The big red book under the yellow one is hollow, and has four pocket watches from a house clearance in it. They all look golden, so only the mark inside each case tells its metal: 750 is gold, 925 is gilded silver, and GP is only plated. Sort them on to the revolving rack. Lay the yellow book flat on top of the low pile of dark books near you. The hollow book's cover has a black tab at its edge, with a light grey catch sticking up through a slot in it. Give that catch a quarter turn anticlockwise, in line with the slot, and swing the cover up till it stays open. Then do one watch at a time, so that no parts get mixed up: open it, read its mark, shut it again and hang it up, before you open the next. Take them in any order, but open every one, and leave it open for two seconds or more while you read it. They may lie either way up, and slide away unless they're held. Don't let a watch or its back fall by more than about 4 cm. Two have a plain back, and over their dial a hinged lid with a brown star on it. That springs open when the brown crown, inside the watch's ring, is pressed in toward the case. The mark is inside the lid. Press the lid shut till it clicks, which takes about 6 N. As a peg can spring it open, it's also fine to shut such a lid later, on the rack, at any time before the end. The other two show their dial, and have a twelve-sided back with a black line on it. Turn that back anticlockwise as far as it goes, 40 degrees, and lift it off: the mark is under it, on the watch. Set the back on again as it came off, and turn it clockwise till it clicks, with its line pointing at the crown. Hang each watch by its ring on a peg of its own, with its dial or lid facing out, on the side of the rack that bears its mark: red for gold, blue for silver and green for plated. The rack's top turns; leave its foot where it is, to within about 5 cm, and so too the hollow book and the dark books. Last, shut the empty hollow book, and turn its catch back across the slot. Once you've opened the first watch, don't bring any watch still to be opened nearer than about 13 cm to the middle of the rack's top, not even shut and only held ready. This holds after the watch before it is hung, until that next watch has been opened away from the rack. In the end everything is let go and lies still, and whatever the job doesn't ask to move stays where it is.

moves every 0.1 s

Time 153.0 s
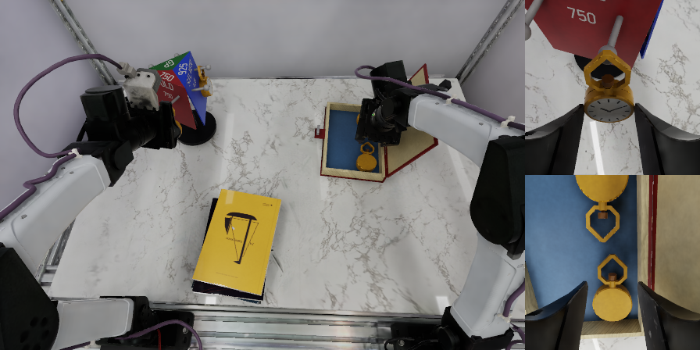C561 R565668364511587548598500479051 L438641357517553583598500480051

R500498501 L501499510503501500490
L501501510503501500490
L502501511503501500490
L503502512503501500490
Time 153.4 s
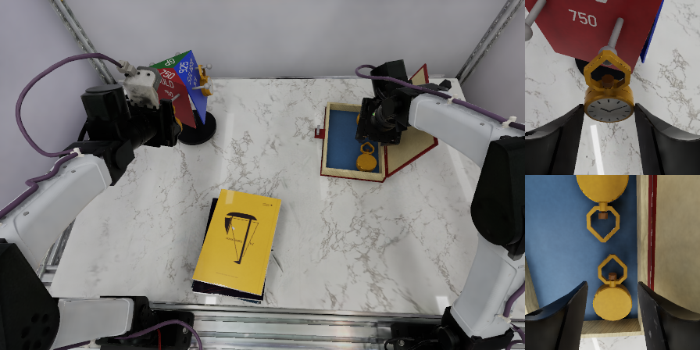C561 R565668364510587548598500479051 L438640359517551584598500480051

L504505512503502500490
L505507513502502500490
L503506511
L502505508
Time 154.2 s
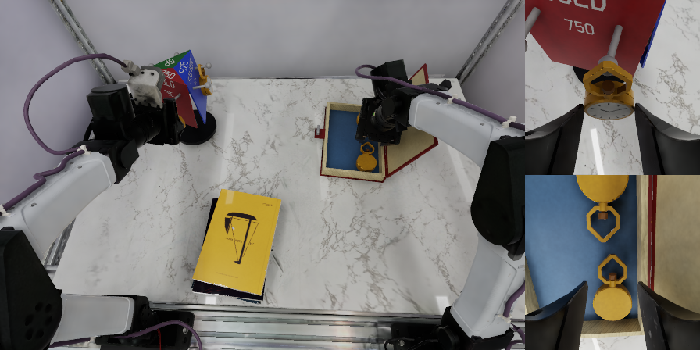C561 R565668364510587548598500479051 L440642361519550585598500478052

L500502504
L500502503
L500502503
L500502502
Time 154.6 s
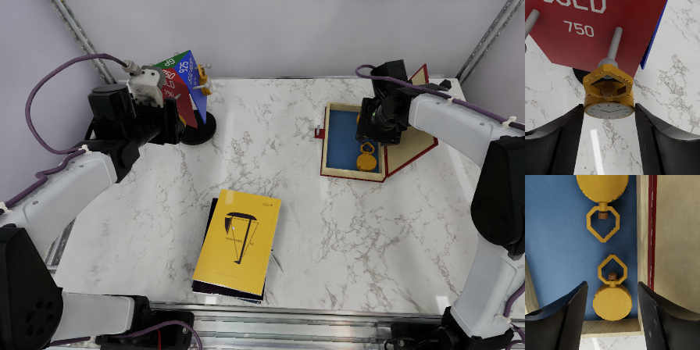C561 R565668364510587548598500479051 L440642362519549585598500478052

L500501501
hold
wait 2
L497499486497500501490
L495497475494501501490
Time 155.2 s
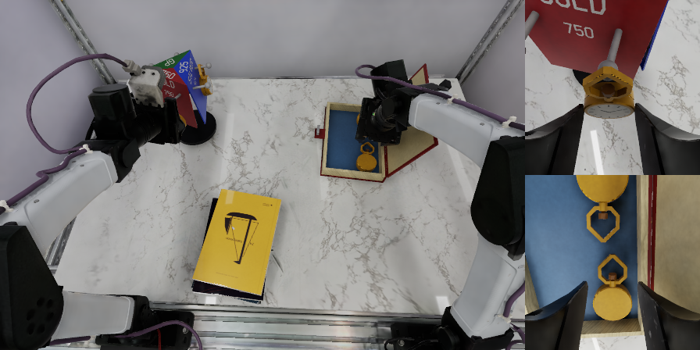C561 R565668364510587548598500479051 L440642362519550585598500478052

L494497468493501501490
L493494465494501501490
L493490467
L495490471
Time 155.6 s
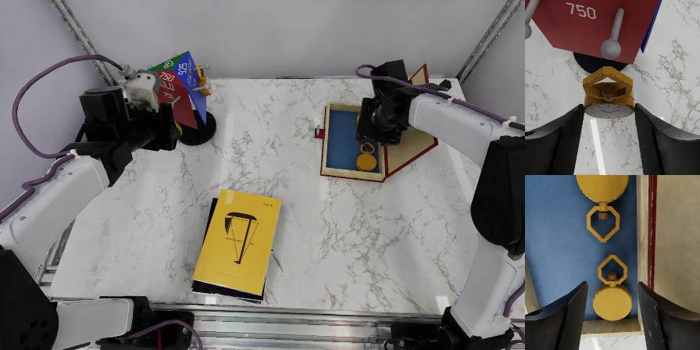C561 R565668364510587548598500479051 L438641355518555582598500479052

L496493473
L496496477
L496498479500501499490
L496497480
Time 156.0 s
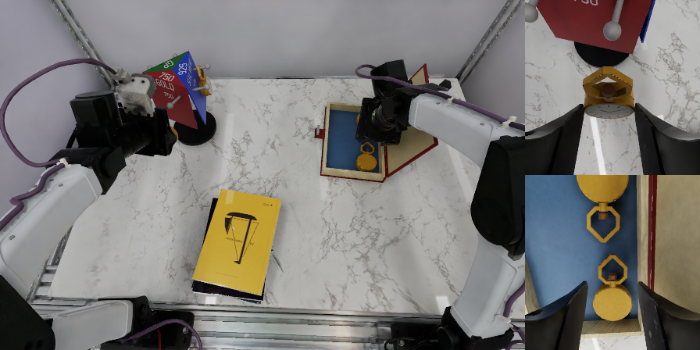C561 R565668364510587549598500479051 L437640352518555581598500479052

L497496481
L498493483505501500490
L499492485508501500490
L500493487508501500490
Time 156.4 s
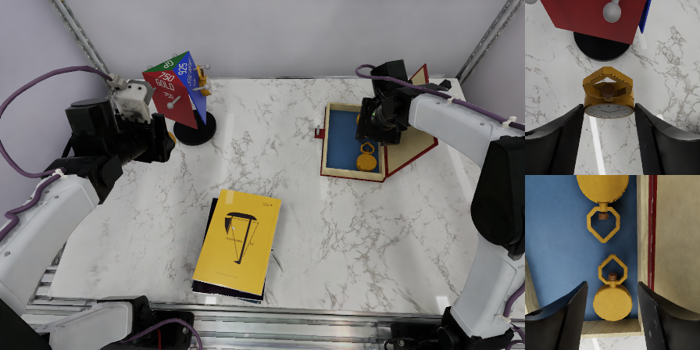C561 R565668364510587549598500479051 L436640347518555581598499479052

L499490493508501500490
L499488498507501500490
L499489499507501500490
L499490498506501500490
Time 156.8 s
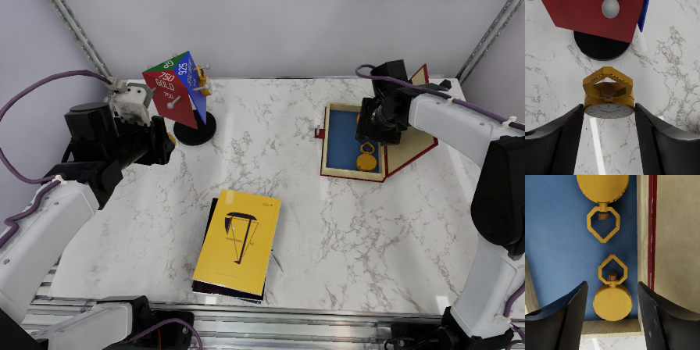C561 R565668364510587549598500479051 L436640347518554583598500479052

L499490498506501500490
L499491498505501500490
L500493499504501500490
L500497500
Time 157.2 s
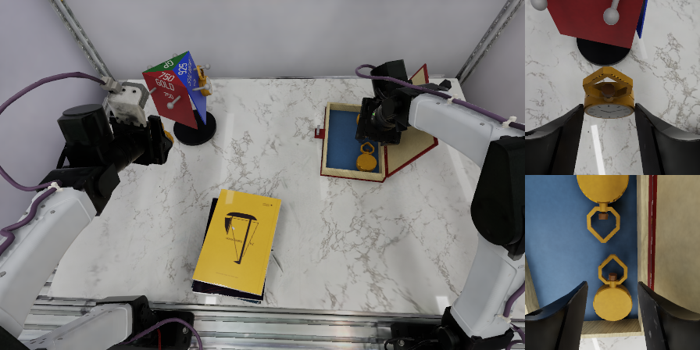C561 R565668364510587549598500479051 L436637346519549585598501478052

hold
L500503499
L500503500
L500502500
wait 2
L501486501489495502490
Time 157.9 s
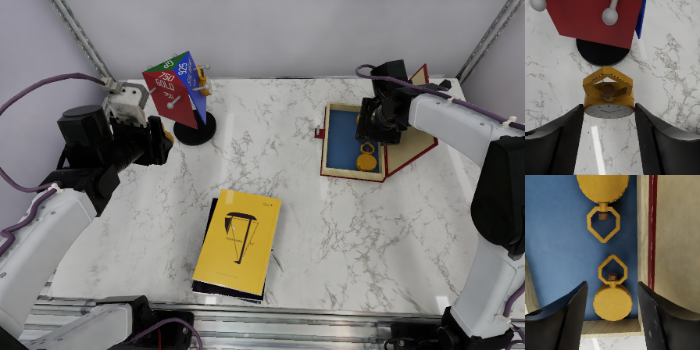C561 R565668364510587549598500479051 L436637346519549585598501478052

L502470502478490504490
L506474505475491504490
L509489503475494503490
L505518504481495501490
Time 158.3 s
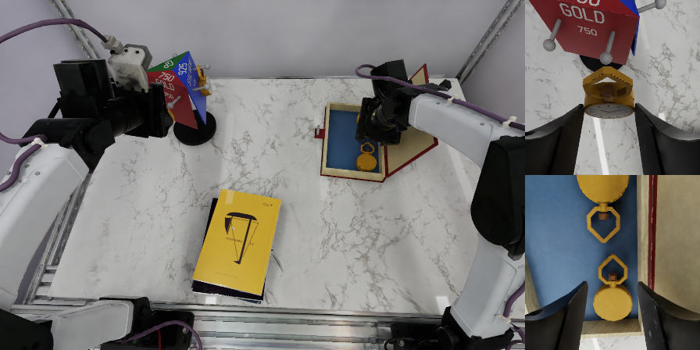C561 R565668364510587549598500479051 L439625352516557581598502480052

L500531513487495501490
L500528516492496501490
L501519515495497501490
L502510512497497500490
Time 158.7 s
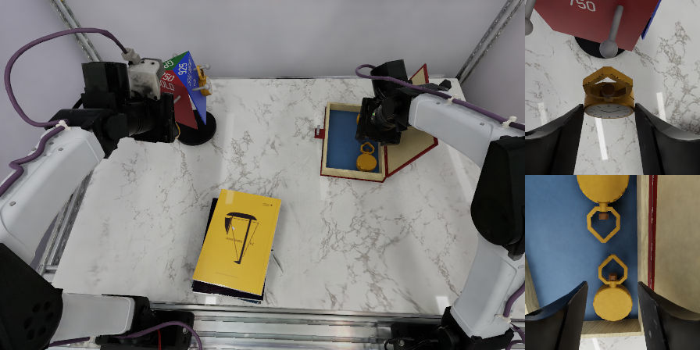C561 R565668364510587549598500479051 L439638354513570570598500482052

L502506510498497500490
L502500508
L502495508
L502493507
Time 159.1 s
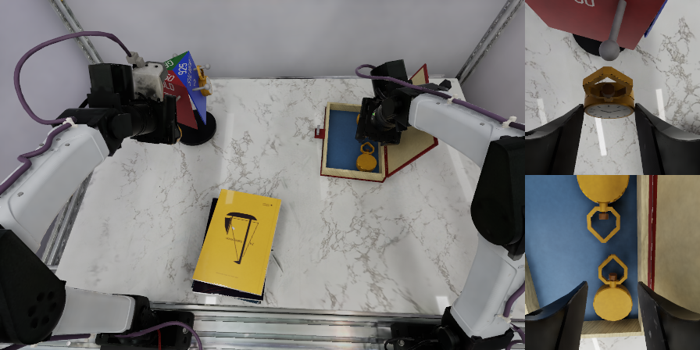C561 R565668364510587549598500479051 L439641355512571569598500483052

L502493507
L502493506
L502493506
L502493506
L501494504
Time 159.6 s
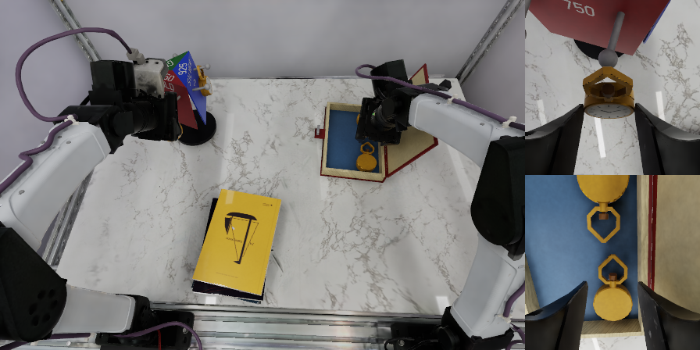C561 R565668364510587549598500479051 L439640356511571570599500484052

L500497501
hold
L500502498
L500502498
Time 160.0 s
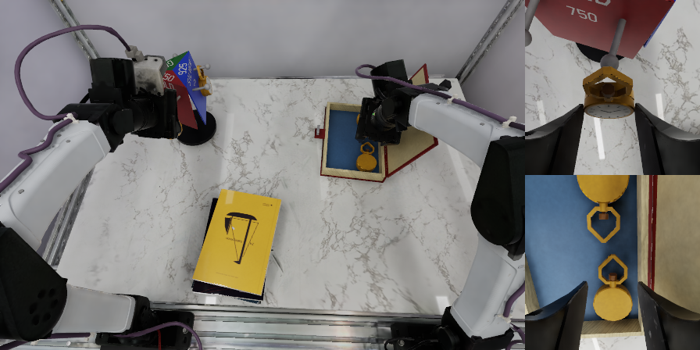C561 R565668364510587549598500479051 L439639357511570571599500485052

L500502498
L500502498
L500502498
L500502498
L500502498
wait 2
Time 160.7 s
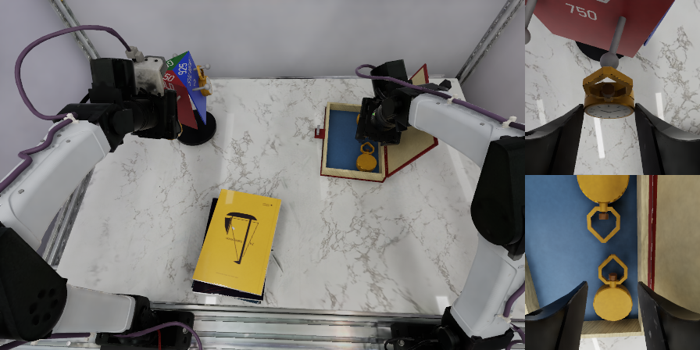C561 R565668364510587549598500479051 L439639357511570570599500485052

hold
L500499504501501500490
L501498508503501500490
L501499509503501500490
L501498510504501500490
L502496511505501500490
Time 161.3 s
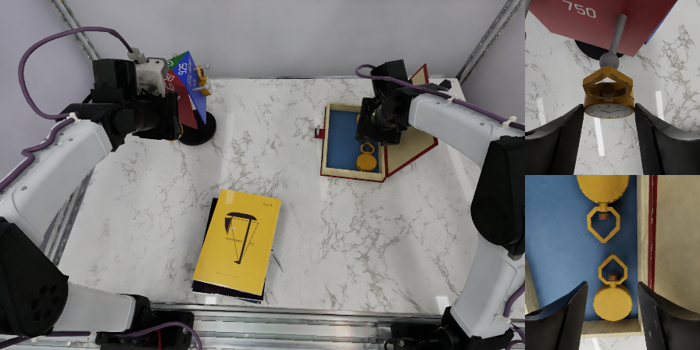C561 R565668364510587549598500479051 L439640357511571569599500485052

L502496512505501500490
L502496512505501500490
L502498512505501500490
L502497512505501500490
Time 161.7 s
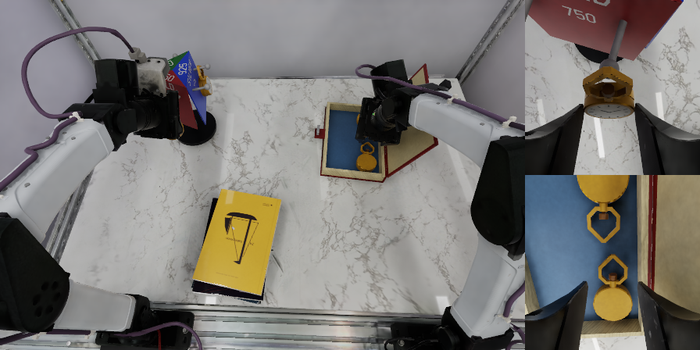C561 R565668364510587549598500479051 L439641358511571570599500485052

L502497512505501500490
L502497512505501500490
L502498512505501500490
L502498513505501500490
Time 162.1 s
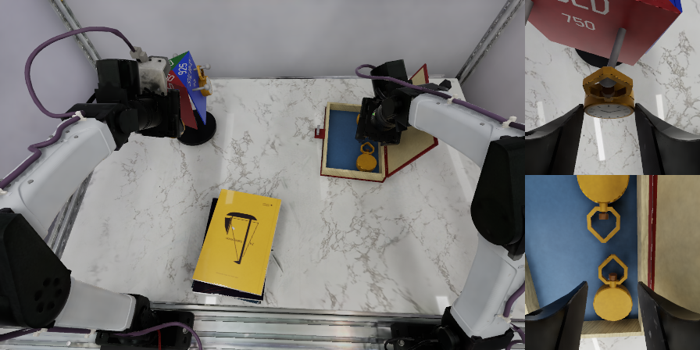C561 R565668364510587549598500479051 L440641360511570571599500485052

L503497514505501500490
L504500512504501500490
L504502510503501500490
L503501508
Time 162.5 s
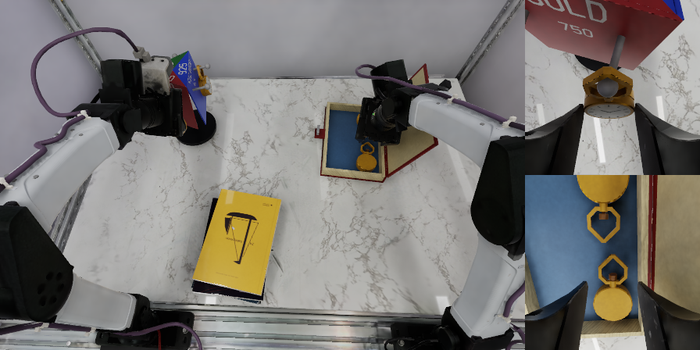C561 R565668364510587549598500479051 L440643361511569571599500484052

L502499507
L501498506
L501498506
L501498506
L501498506
L500498505
